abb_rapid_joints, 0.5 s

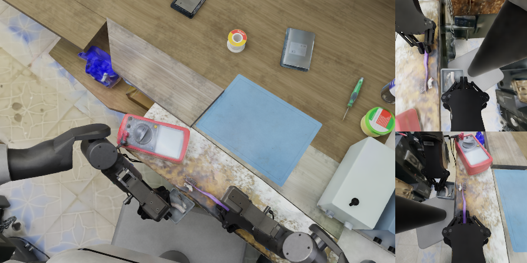R joints -9 72 -41 -131 31 24 11, 219 -94 15, 26 64 -72, 93 -38 -1, 9. L joints -40 54 84 -112 -13 7 -53, 163 31 -10, -35 -62 -70, -87 50 0, 4. Camera 154 -49 960, 24 6 -97, 24 -97 0
T_ROB_R: MoveAbsJ [-9.3,72.4,-41.3,-130.9,30.9,24.0,11.4], vmax, fine, tool0;
T_ROB_R: g_MoveTo 9.0;
T_ROB_L: MoveAbsJ [-40.3,53.9,83.9,-112.0,-13.4,7.1,-52.5], vmax, fine, tool0;
T_ROB_L: g_MoveTo 3.7;

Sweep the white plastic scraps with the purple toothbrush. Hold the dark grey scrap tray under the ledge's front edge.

T_ROB_R: MoveAbsJ [-11.9,73.3,-42.9,-133.5,29.8,23.6,7.9], vmax, fine, tool0;
T_ROB_R: g_MoveTo 0.0;
T_ROB_L: g_MoveTo 0.0;
